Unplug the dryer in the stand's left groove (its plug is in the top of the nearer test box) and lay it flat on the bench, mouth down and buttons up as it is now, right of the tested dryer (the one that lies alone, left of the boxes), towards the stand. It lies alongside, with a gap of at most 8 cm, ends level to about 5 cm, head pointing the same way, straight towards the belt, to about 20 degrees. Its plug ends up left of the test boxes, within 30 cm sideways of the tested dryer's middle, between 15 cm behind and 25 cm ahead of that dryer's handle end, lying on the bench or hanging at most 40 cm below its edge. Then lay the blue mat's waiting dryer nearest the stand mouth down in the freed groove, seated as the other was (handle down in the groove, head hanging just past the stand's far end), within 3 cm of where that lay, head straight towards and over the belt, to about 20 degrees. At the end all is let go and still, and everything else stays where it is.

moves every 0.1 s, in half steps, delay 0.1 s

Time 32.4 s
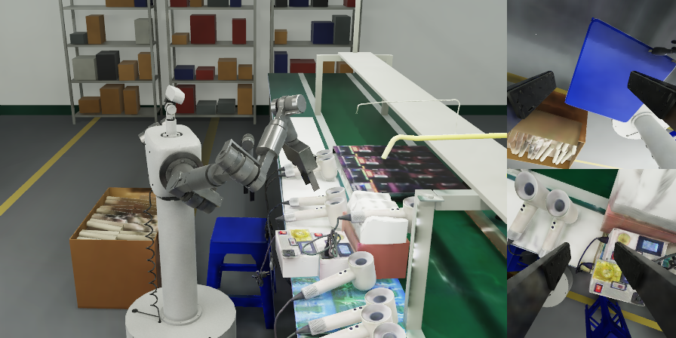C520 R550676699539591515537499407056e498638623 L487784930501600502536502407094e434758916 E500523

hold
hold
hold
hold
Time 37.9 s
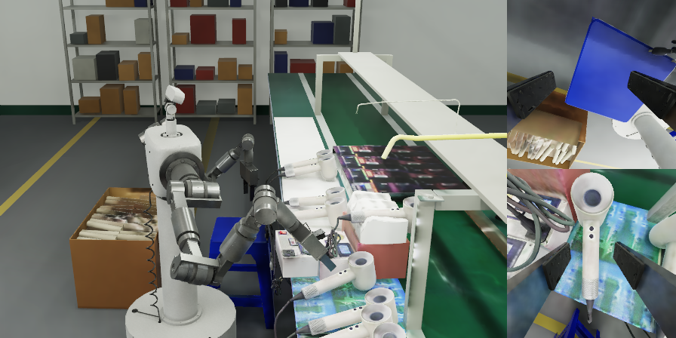C520 R556705613559577523538499407056e468707602 L487784930501600502536502407094e434758916 E500523

hold
hold
hold
hold
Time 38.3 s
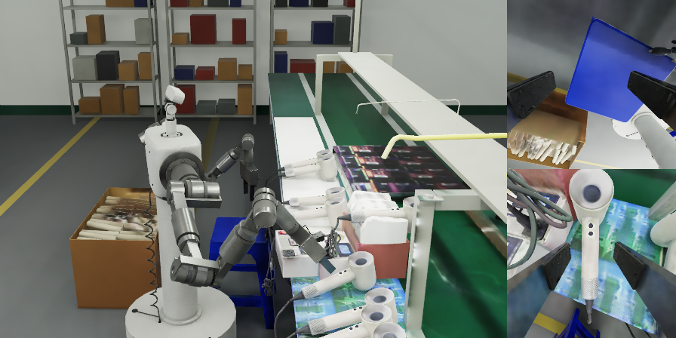C520 R556706613559577523538499407056e468709602 L487784930501600502536502407094e434758916 E500523

hold
hold
hold
hold
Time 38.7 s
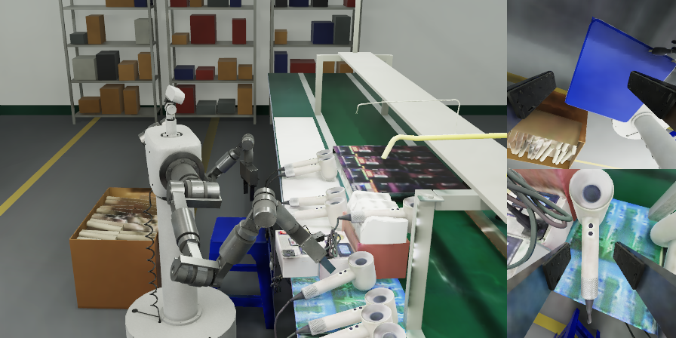C520 R556706613559577523538499407056e468709602 L487784930501600502536502407094e434758916 E500523

hold
hold
R513518505e497508501
R541558517500504500500e489528507
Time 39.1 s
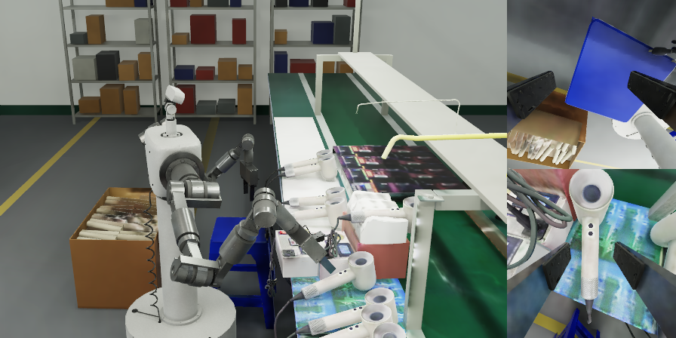C520 R556707613559577523538499407056e467709602 L487784930501600502536502407094e434758916 E500523

R554588526500508500500e484540509
R540576523e486534508
R515534512e494514504
R503506503
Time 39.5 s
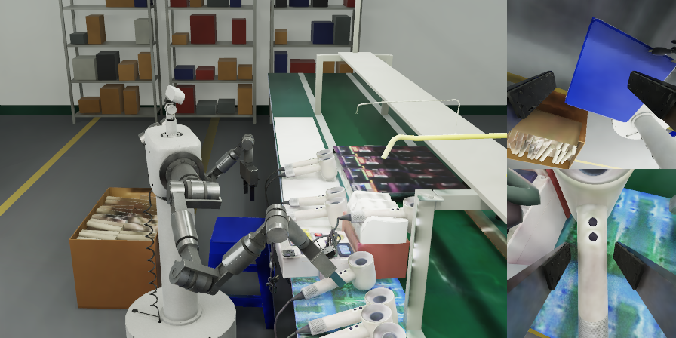C520 R565721618559577522535499406056e465715604 L487784930501600502536502407094e433758916 E500523

hold
hold
hold
hold
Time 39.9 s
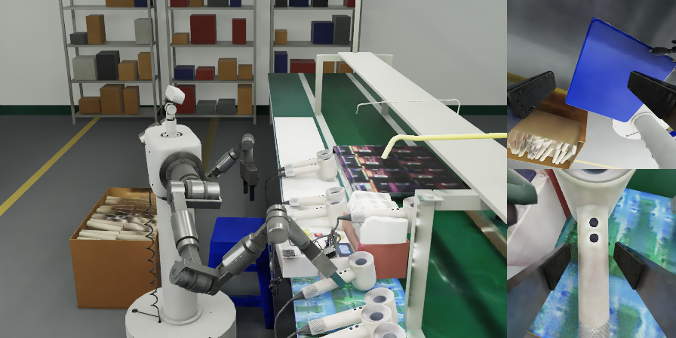C520 R565722618560577522535499406056e465716604 L487784930501600502536502407094e433758916 E500523

hold
hold
hold
hold
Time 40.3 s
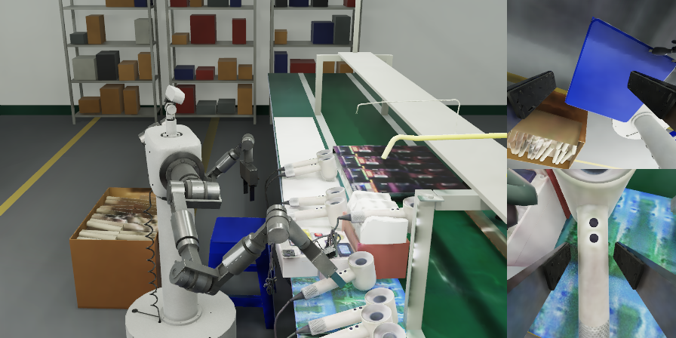C520 R565722618560577522535499406056e465716604 L487784930501600502536502407094e433758916 E500523

hold
R500500500500500500460
R500500500500500500460
R500500500500500500462
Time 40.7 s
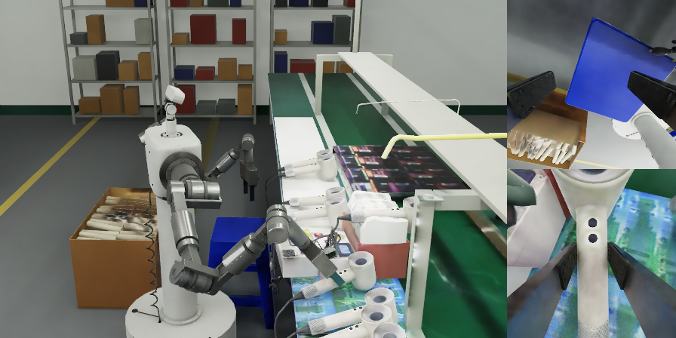C520 R565721618560577521535499406038e465716604 L487784930501600502536502407094e433758916 E500523

R500500500500500500462
R500500500500500500462
hold
hold
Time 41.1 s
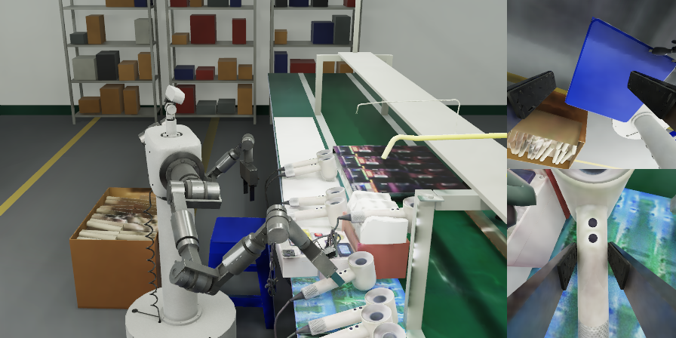C520 R565721618560577521535499406038e465716604 L487784930501600502536502407094e433758916 E500523

hold
hold
hold
hold
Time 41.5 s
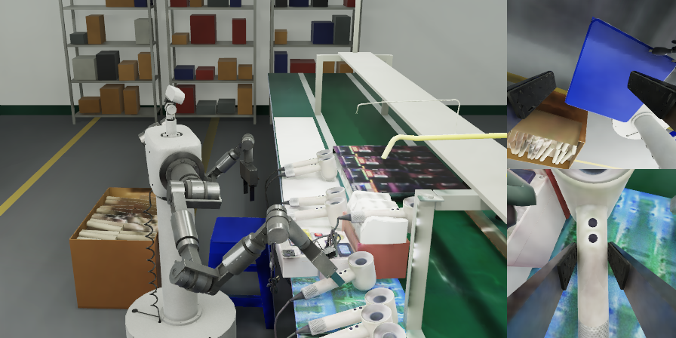C520 R565721618560577521535499406038e465715604 L487784930501600502536502407094e433758916 E500523

R500492500
R500484500
R500458494500502500490
R500436489501506503490
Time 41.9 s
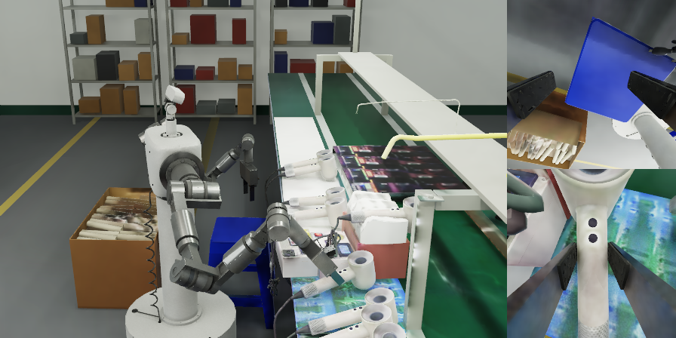C520 R565719618559578521535499406038e466713603 L487784930501600502536502407094e433758916 E500523

R501412485499508502490
R501396481497508503490
R501390481499508504490
R502390484499508504490
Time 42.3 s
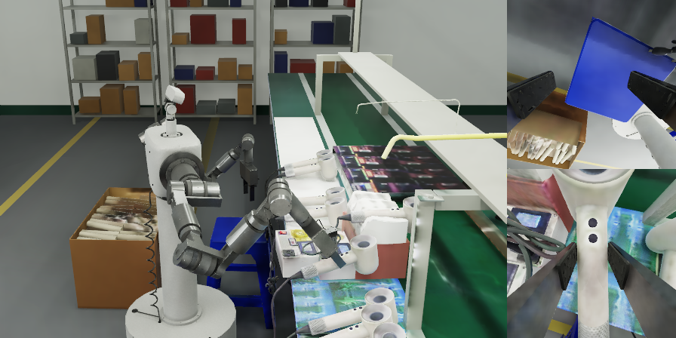C520 R565701614558580517529500404038e470696600 L487784930501600502536502407094e433758916 E500523

R501390485499508504490
R500390487499508502490
R503394510497508503490
R507396532498510506490
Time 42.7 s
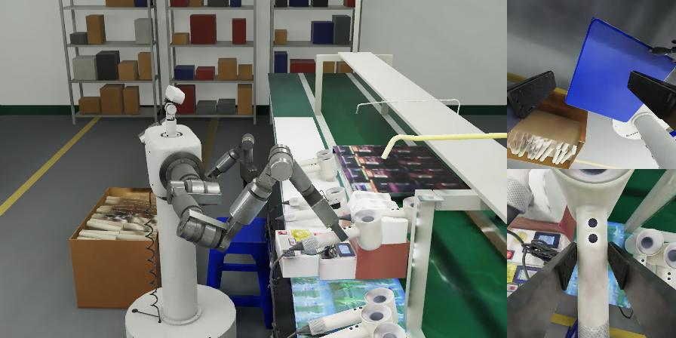C520 R565677611557581513522501402038e474674601 L487784930501600502536502407094e433758916 E500523

R508410558498510506490
R510424576497510503490
R510434583497510503490
R511436587498510506490
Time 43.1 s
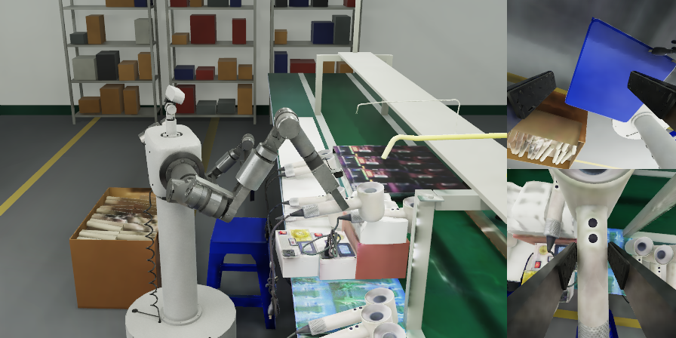C520 R566659624555583508513500401038e479654606 L487784930501600502536502407094e434758916 E500523

R508448571498508506490
R508460554497506503490
R506480525
R502494507
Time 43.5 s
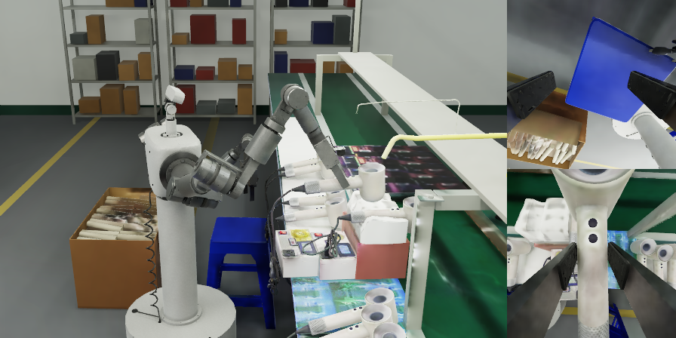C520 R569649638552585503508499400038e484640613 L487784930501600502536502407094e433758916 E500523

hold
hold
hold
hold
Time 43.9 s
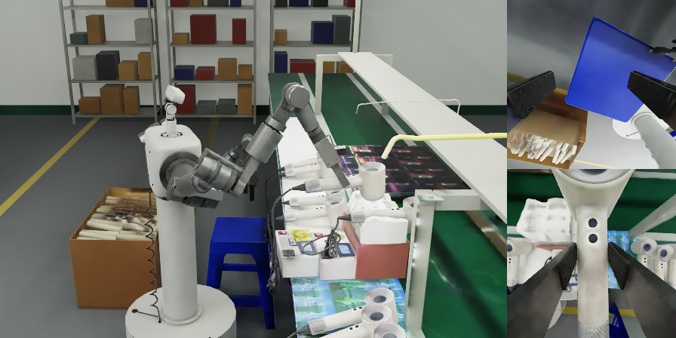C520 R569649639552585503508499400038e484640614 L487784930501600502536502407094e433758916 E500523

hold
hold
hold
hold
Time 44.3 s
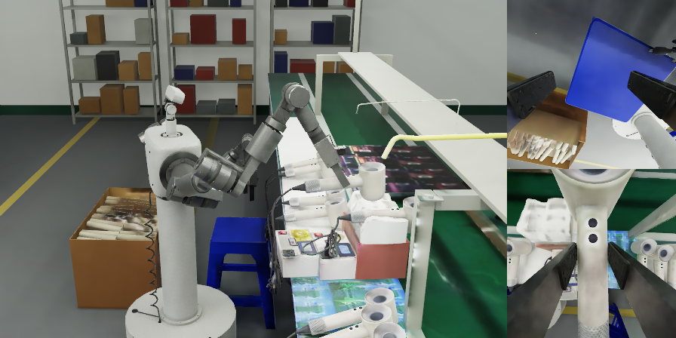C520 R569649639552585503508499400038e484640614 L487784930501600502536502407094e433758916 E500523

hold
R517496517e509488510
R563494560499504502490e536458541
R613502616499506504490e570432583
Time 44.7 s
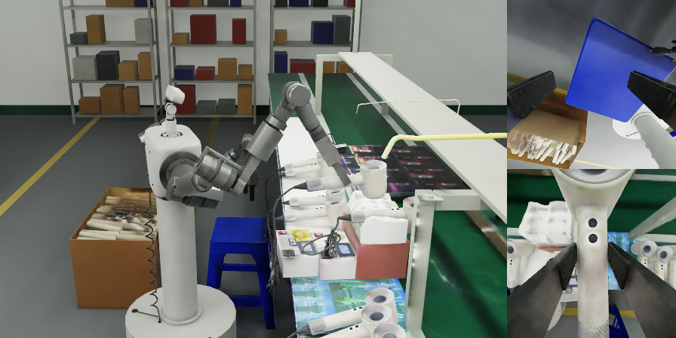C520 R574648643552585502505499400038e489635620 L488784930501600502535502407094e433758916 E500523

R644524661499506504490e596430616
R647550681498504506490e608446631
R622564668500502506490e598470623
R574552612e562490582
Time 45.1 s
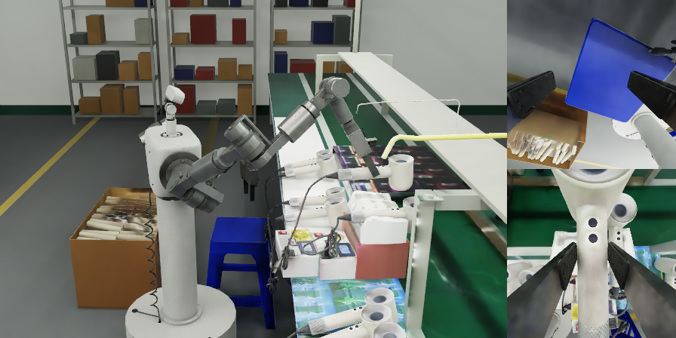C520 R601655675550587501503499400038e504625638 L487784930501600502536502407094e434758916 E500523

R526524544e523498530
R504504508
hold
hold
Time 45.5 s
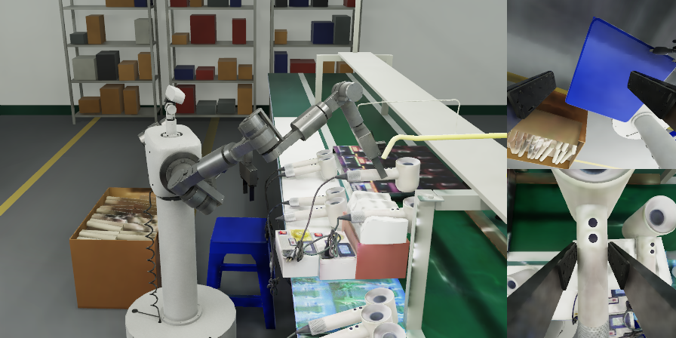C520 R608660686549587501503499400038e512624648 L487784930501600502536502407094e433758916 E500523

hold
hold
hold
R501526496e500512487
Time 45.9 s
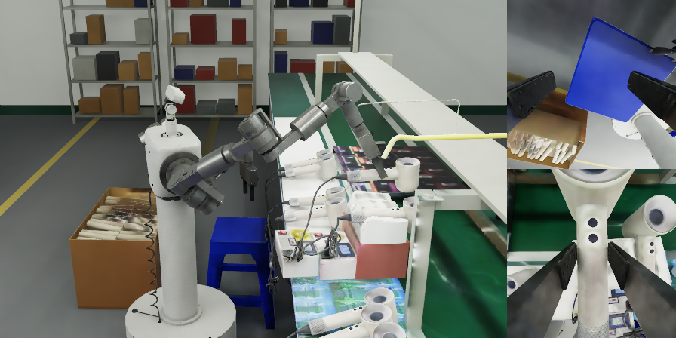C520 R608660686549587501503499400038e511625647 L487784930501600502536502407094e433758916 E500523

R501580496e501534462
R496618499e499550446
R490602498e497542456
R494544500e499520480
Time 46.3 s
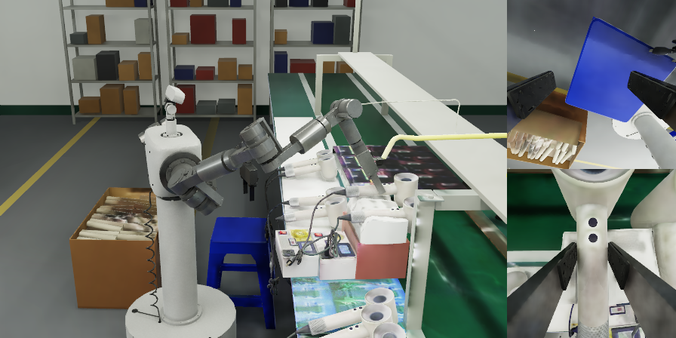C520 R607676685549587501502499400038e511630640 L487784930501600502536502407094e433758916 E500523

R500508500
R503516503e499510491
R500504500
hold
